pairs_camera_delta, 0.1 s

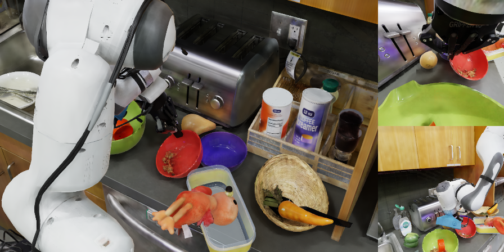R -29 17 1317, 49 65 57, -8 69 -72, 3. Camera 978, 0 -74 -68

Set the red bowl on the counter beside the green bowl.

position x=-3 y=-4 z=-6 rotation rx=-0.5 ry=-0.2 rz=+0.2 grip=-3
